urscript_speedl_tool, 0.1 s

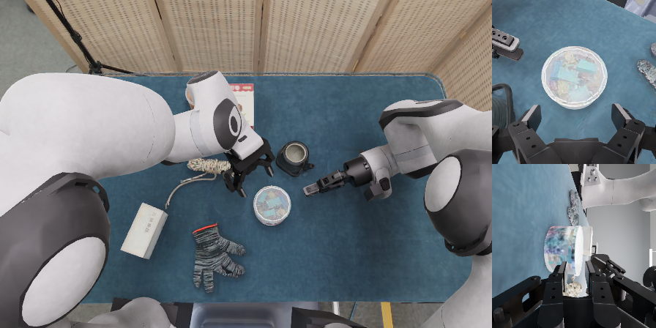R 178 786 218, -92 21 -32, -20 -98 -7, 23. L 31 776 233, 36 82 -45, -77 0 -63, 85. Camera 858, 0 94 35, 100 0 0

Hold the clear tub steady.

speedl(in_tool([-0.001, -0.004, -0.001, 0.00, -0.02, -0.02]), a=5) # right
rq_move(185) # right
speedl(in_tool([-0.059, -0.004, 0.106, 0.07, 0.01, -0.08]), a=5) # left
rq_move(1) # left
